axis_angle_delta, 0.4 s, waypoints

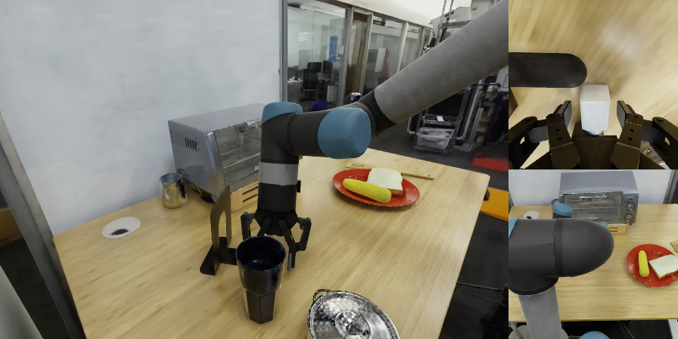R 428 227 38, -21 27 -94, -78 -63 0, 55. Camera 165 494 401, 70 -59 -41, -65 -76 -2

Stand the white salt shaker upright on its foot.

position: -0.2 0.4 -1.1; gripper: 1.5
